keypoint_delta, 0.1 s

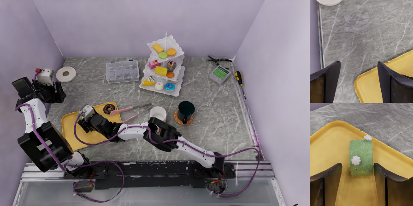R -354 909 440, -83 20 52, 53 0 85, 55. L -461 781 516, 8 58 81, 100 -1 -10, 60. Camera 944, 2 86 52, 100 -2 0

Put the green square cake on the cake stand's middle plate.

R500500500503500506497500495 L500500500505500500496500501
